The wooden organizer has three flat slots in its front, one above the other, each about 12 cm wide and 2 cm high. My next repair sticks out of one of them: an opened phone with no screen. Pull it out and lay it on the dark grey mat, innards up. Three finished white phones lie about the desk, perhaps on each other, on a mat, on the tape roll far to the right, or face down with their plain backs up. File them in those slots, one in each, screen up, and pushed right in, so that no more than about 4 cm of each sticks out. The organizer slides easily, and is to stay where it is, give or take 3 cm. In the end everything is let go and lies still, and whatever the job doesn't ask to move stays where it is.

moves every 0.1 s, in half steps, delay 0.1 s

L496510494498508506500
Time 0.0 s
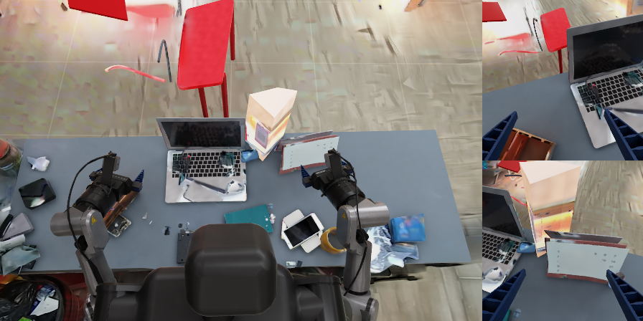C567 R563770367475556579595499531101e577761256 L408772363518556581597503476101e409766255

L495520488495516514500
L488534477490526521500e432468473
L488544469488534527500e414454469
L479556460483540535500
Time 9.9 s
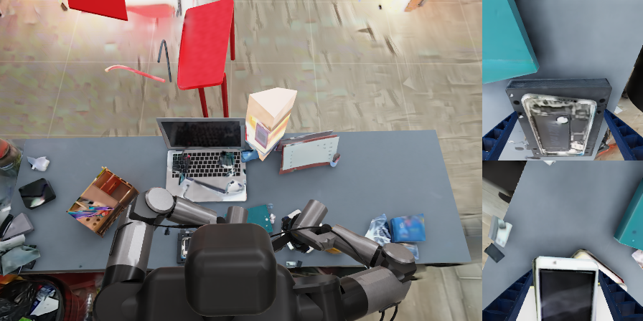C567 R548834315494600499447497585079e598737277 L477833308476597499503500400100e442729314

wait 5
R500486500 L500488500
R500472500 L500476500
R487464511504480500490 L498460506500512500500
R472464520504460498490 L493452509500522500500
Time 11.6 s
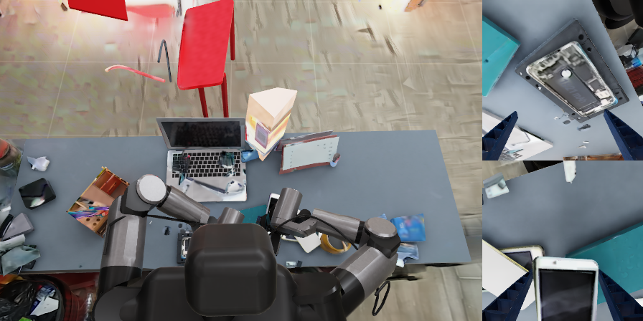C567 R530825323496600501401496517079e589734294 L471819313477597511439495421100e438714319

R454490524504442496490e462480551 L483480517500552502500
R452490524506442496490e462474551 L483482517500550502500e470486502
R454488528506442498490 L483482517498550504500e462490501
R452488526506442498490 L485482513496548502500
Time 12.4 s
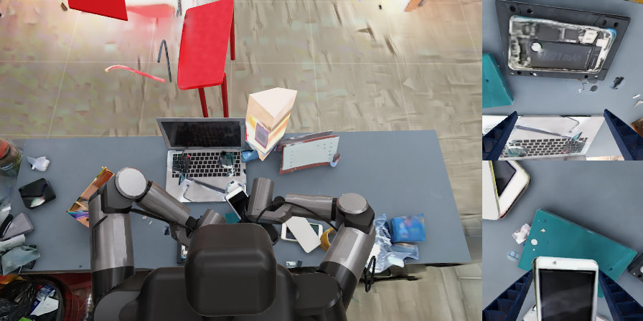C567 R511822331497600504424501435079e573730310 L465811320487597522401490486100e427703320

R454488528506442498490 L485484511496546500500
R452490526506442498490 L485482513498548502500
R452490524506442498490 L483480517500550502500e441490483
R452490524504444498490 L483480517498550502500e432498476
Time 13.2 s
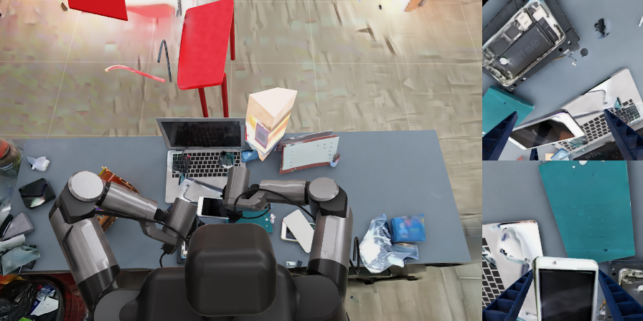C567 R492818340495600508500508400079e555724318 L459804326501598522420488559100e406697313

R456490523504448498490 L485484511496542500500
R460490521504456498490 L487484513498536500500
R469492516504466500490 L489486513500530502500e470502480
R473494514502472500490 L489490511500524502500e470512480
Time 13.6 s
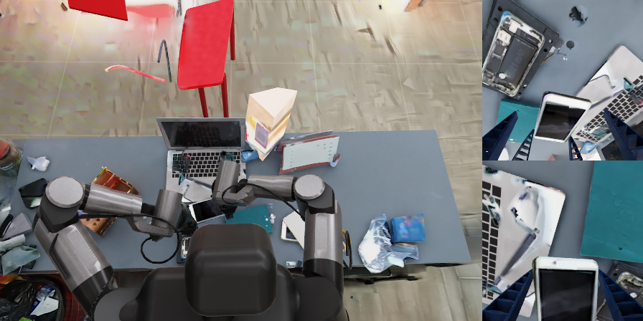C567 R484817344494599508536510407079e547722320 L456801328506598518443489581100e398694309

R483496511502482500490 L494494506498514500500
R487496507502490500490 L496494506500508500500
R494498504 L500496506
R496498502 Le492508495
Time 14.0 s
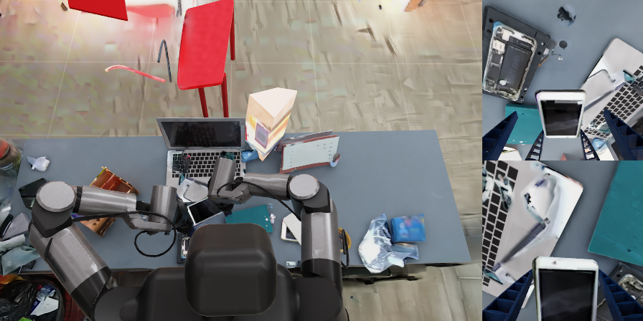C567 R481816345493599509547511413079e544722320 L455800329507598517451489587100e394696306

Le492508495
hold
hold
hold
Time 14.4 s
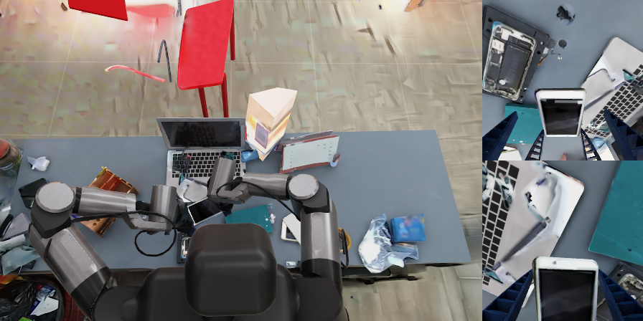C567 R481816346493599509548511413079e543721320 L455800329508598517452489587100e394697306

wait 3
L504518504500500498500
L506534506
L506538500498500498500
L504522498e496530498
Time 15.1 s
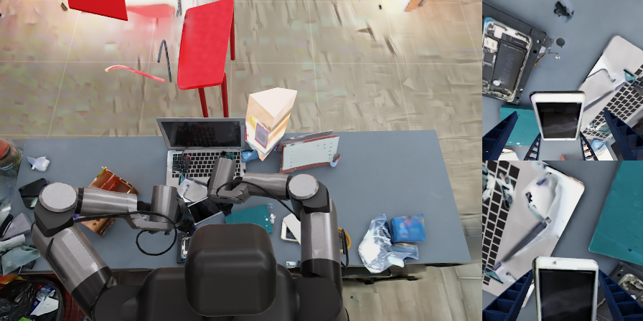C567 R481816346493599509548511413079e543721320 L456803331508598518451488587100e394699306

L502518500e494530496
L506520502
L506520500500500498500
L506516498
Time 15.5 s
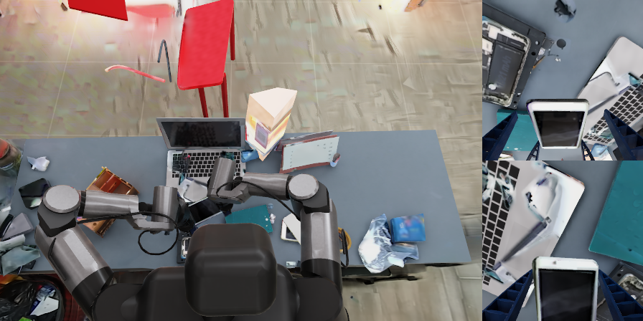C567 R480816346493599509548511413079e543721320 L456807331509598517451489586100e394704306

L502510496
L502508496
L502510498
L504514498
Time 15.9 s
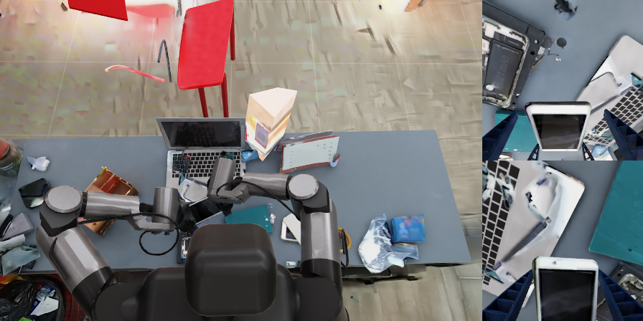C567 R480816346493599509548511413079e543721320 L456809332510598518451489586100e394705306

L504514498
L502512498
L500506498500500500460e496514496
L502504496500500500460e496512496
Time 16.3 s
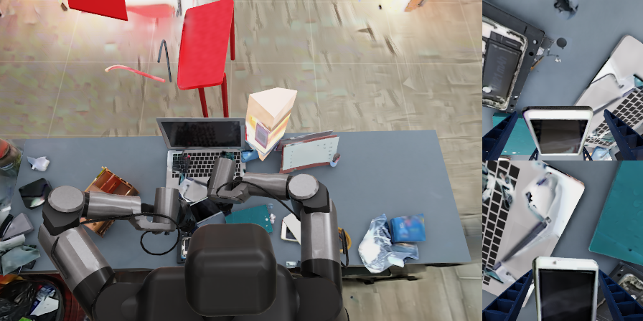C567 R480816346493599509548511413079e543721320 L456811332509598518451489586094e395707307

L504500496498500500460
L502500500500500500460
L502500500500500500460
L502500500500500500460
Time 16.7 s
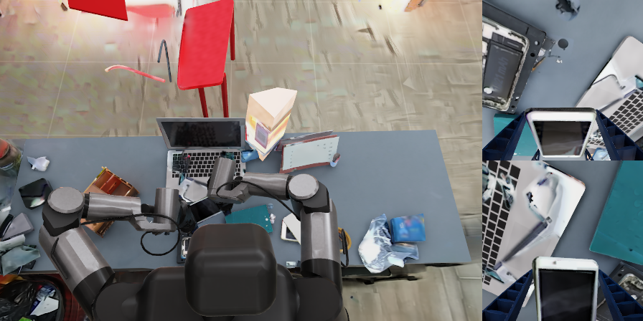C567 R480816346493599509548511413079e543721320 L457812332509598518451489586079e394708306

hold
hold
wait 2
R500500500500500500523
R500500500500500500523
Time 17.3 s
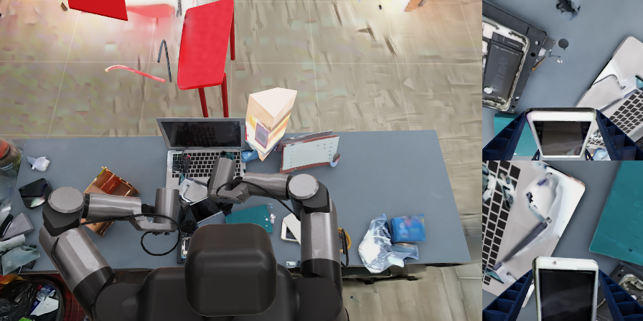C567 R480816346493599509548511413080e543721320 L457812332509598517451489586079e394708306

R500500500500500500519
hold
hold
hold
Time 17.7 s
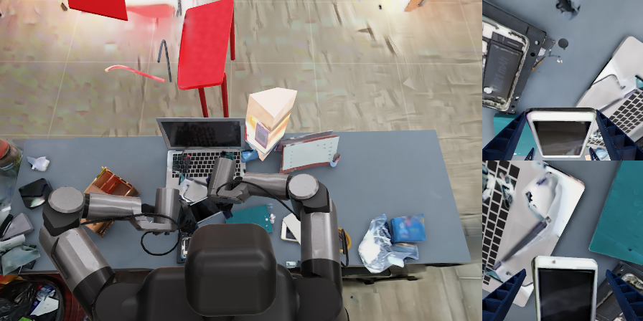C567 R480816346493599509548511413100e544721320 L457812332509598518451489586079e394708306

hold
R502488500
R502474498
R508454499500502502500 L492502495500490498490
R512442495500506502500 L485506493502480498490
R541468493500522502500 L469514485502466498490
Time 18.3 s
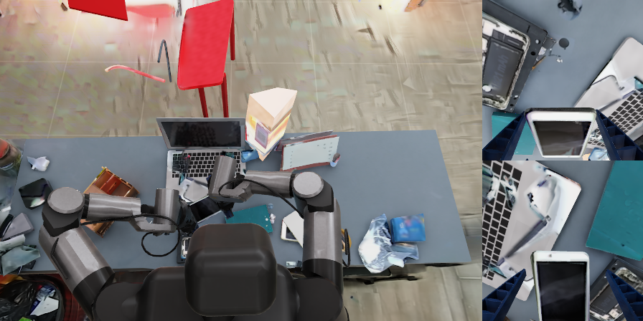C567 R482810345493599508546511412100e547719321 L456812332509598519446489584079e394709306

R563500487500536504500 L464516479502456496490
R580520484498540506500 L458520475502448496490
R580522480496540506500 L456520474504444496490
R580520480496542504500 L454522472504444498490
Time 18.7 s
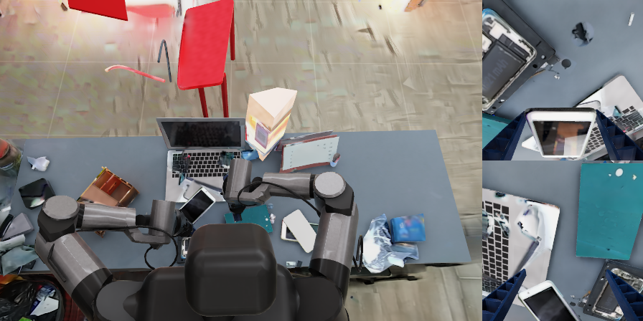C567 R494809343491599510522511403100e560717319 L449815328504597524421489560079e389714301

R578520480498542506500 L454522472502442496490
R578522480498540506500 L454522472502442496490
R580522478496540506500 L452522472504442496490
R578520480498542506500 L454522472504444496490e485534465
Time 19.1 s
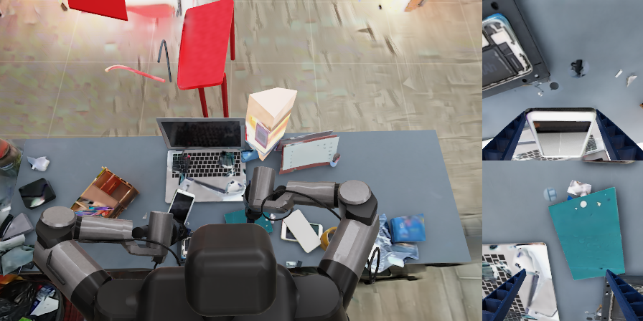C567 R510813339490599511491510401100e575718313 L439819324496596527403490521079e386721296

R578518482498542504500 L454522472502444496490
R578520480496542504500 L452520472502442496490
R578520482498542506500 L450520474504442498490
R578520480498542506500 L450522474504442498490
